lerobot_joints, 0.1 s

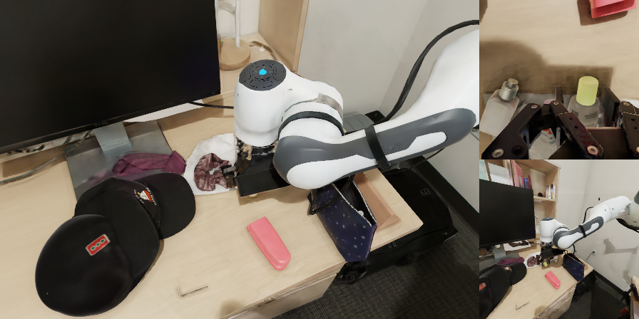R joints -35 61 58 -96 -63 123 65, 663 139 20, 6 -3 -100, 30 96 -1, 51. Camera 316 398 686, 51 -33 -79, -54 -84 0
{"j1.pos": -34.7, "j2.pos": 60.5, "j3.pos": 57.8, "j4.pos": -96.3, "j5.pos": -63.5, "j6.pos": 123.2, "j7.pos": 64.9, "grip.pos": 58}

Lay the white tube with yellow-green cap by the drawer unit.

{"j1.pos": -34.3, "j2.pos": 60.3, "j3.pos": 57.2, "j4.pos": -96.6, "j5.pos": -65.0, "j6.pos": 124.7, "j7.pos": 66.7, "grip.pos": 57}
